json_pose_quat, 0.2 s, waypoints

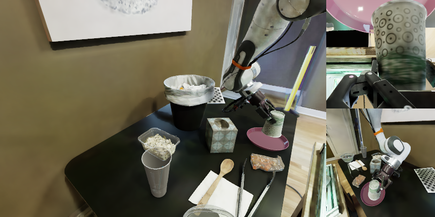R 282 -265 125, -79 -1 -62, 1 -100 0, 69. Camera 209 603 553, 63 -63 -46, -72 -69 -3
{"arm": {"position": [0.282, -0.265, 0.125], "rotation": [0.003, 0.899, 0.002, -0.437], "gripper": 0.069}}

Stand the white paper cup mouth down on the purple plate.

{"arm": {"position": [0.277, -0.263, 0.120], "rotation": [0.000, 0.901, 0.002, -0.435]}}
